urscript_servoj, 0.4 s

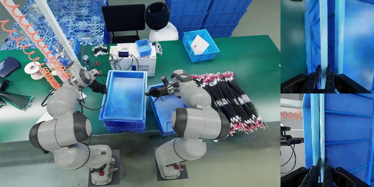R joints 20 -7 -34 -147 67 108 -49, 427 -124 347, 12 90 -43, -6 -43 -90, 10. L joints 3 -5 2 -132 -27 117 27, 470 201 341, -7 -42 -90, -12 -90 43, 16. Camera -121 -45 1347, 49 -2 -87, -8 -100 -1
servoj([0.3576, -0.1177, -0.5929, -2.5668, 1.1610, 1.8879, -0.8608]) # right
rq_move(227) # right
servoj([0.0578, -0.0821, 0.0374, -2.3002, -0.4674, 2.0411, 0.4643]) # left
rq_move(208) # left

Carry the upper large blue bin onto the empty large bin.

servoj([0.3579, -0.0902, -0.5960, -2.5635, 1.1855, 1.8769, -0.8935]) # right
rq_move(255) # right
servoj([0.0576, -0.0684, 0.0379, -2.3015, -0.4766, 2.0606, 0.4730]) # left
rq_move(254) # left
